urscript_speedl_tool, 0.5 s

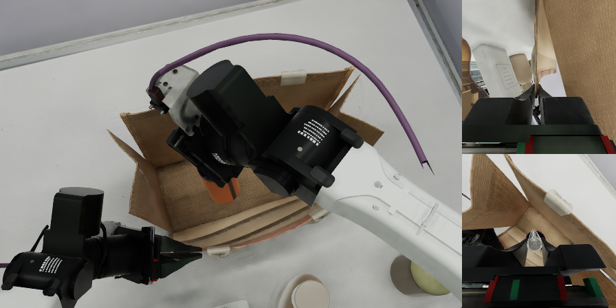R -39 604 218, -54 77 34, 53 0 85, 32. L -67 686 86, 71 68 19, 4 -30 95, 3. Camera 818, -1 94 34, 100 1 0

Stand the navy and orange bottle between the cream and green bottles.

speedl(in_tool([-0.002, 0.012, -0.081, 0.05, 0.02, -0.07]), a=5) # right
rq_move(255) # right
speedl(in_tool([0.000, 0.001, 0.000, 0.00, 0.01, 0.00]), a=5) # left
rq_move(253) # left
